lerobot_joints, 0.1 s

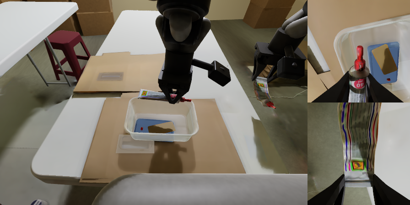R joints -97 62 -87 -83 -8 -61 -67, 427 -267 89, 0 1 -100, 28 96 1, 36. L joints -116 36 -90 -120 47 49 -56, 345 3 88, -1 0 -100, -97 24 1, 21. Torso joints 400. Base. Camera 63 56 365, 69 -1 -73, 0 -100 1
{"right_j1.pos": -97.3, "right_j2.pos": 62.1, "right_j3.pos": -86.6, "right_j4.pos": -83.3, "right_j5.pos": -8.2, "right_j6.pos": -61.3, "right_j7.pos": -66.5, "right_grip.pos": 40, "left_j1.pos": -116.3, "left_j2.pos": 36.1, "left_j3.pos": -89.8, "left_j4.pos": -119.6, "left_j5.pos": 47.5, "left_j6.pos": 49.1, "left_j7.pos": -55.5, "left_grip.pos": 23, "t1.pos": 400.2, "forward.pos": 0.0, "left.pos": 0.0, "turn_left.pos": 0.0}

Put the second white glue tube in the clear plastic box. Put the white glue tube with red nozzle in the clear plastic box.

{"right_j1.pos": -97.3, "right_j2.pos": 62.1, "right_j3.pos": -86.6, "right_j4.pos": -83.3, "right_j5.pos": -8.2, "right_j6.pos": -61.3, "right_j7.pos": -66.5, "right_grip.pos": 30, "left_j1.pos": -116.2, "left_j2.pos": 36.6, "left_j3.pos": -89.1, "left_j4.pos": -121.9, "left_j5.pos": 55.0, "left_j6.pos": 55.6, "left_j7.pos": -48.4, "left_grip.pos": 11, "t1.pos": 400.2, "forward.pos": 0.0, "left.pos": 0.0, "turn_left.pos": 0.0}
